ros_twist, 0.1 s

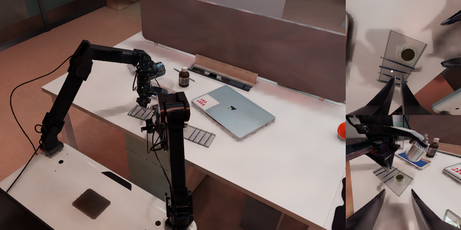R 347 30 49, 63 72 -28, 75 -66 0, 55. L 380 127 48, 0 1 -100, -88 -48 0, 13. Camera -508 -617 940, 65 43 -63, 56 -83 0

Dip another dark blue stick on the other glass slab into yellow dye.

right_twist: {linear: {x: 0.000, y: 0.000, z: 0.000}, angular: {x: 0.00, y: 0.00, z: 0.00}}
right_gripper: {position: 0.056}
left_twist: {linear: {x: 0.012, y: 0.013, z: 0.004}, angular: {x: 0.00, y: 0.03, z: 1.93}}
left_gripper: {position: 0.014}
